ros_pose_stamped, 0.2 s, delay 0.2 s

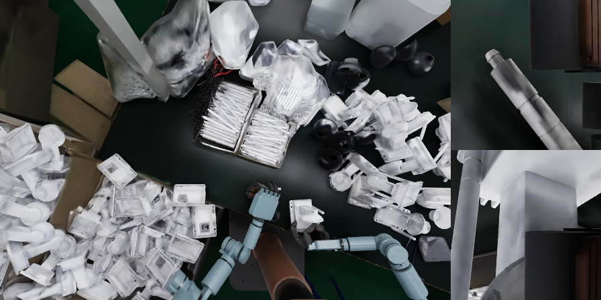R 268 -78 41, 86 9 -51, -1 -98 -19, 69, tips -73 -65 114, -93 -149 119, -65 -153 116, -14 -81 61, 5 -92 53. L 403 107 7, 26 38 -89, 97 -7 25, 8, tips -74 91 91, -70 109 105, -45 113 101, -12 82 61, 8 92 54. Camera 499 264 1082, 7 0 -100, 1 -100 0
right_pose: {position: {x: 0.2683, y: -0.0784, z: 0.0414}, orientation: {x: -0.866, y: 0.050, z: -0.491, w: 0.079}}
right_gripper: {position: 0.0686}
right_thumb: {thumb_x: -0.0731, thumb_y: -0.0650, thumb_z: 0.1140}
right_index: {index_x: -0.0927, index_y: -0.1494, index_z: 0.1188}
right_middle: {middle_x: -0.0652, middle_y: -0.1532, middle_z: 0.1161}
right_ring: {ring_x: -0.0139, ring_y: -0.0810, ring_z: 0.0614}
right_little: {little_x: 0.0055, little_y: -0.0918, little_z: 0.0526}
left_pose: {position: {x: 0.4030, y: 0.1071, z: 0.0070}, orientation: {x: -0.692, y: -0.682, z: -0.232, w: 0.047}}
left_gripper: {position: 0.0079}
left_thumb: {thumb_x: -0.0742, thumb_y: 0.0907, thumb_z: 0.0909}
left_index: {index_x: -0.0695, index_y: 0.1087, index_z: 0.1050}
left_middle: {middle_x: -0.0449, middle_y: 0.1129, middle_z: 0.1011}
left_ring: {ring_x: -0.0120, ring_y: 0.0821, ring_z: 0.0608}
left_little: {little_x: 0.0083, little_y: 0.0920, little_z: 0.0538}

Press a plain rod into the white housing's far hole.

right_gripper: {position: 0.0663}
right_thumb: {thumb_x: -0.0729, thumb_y: -0.0652, thumb_z: 0.1138}
right_index: {index_x: -0.0927, index_y: -0.1495, index_z: 0.1188}
right_ring: {ring_x: -0.0139, ring_y: -0.0811, ring_z: 0.0616}
right_little: {little_x: 0.0055, little_y: -0.0919, little_z: 0.0527}
left_pose: {position: {x: 0.4021, y: 0.1077, z: 0.0080}, orientation: {x: -0.692, y: -0.682, z: -0.232, w: 0.047}}
left_gripper: {position: 0.0132}
left_thumb: {thumb_x: -0.0736, thumb_y: 0.0862, thumb_z: 0.0966}
left_ring: {ring_x: -0.0120, ring_y: 0.0822, ring_z: 0.0610}
